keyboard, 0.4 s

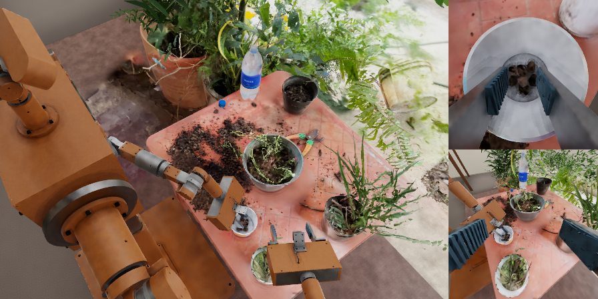R 182 892 297, -7 50 86, 100 0 8, 88. L 63 1143 417, 47 86 -19, -35 -2 -94, 33. Camera 1189, 0 85 53, 100 0 0

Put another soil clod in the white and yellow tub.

L> a20 r47 w7 x1
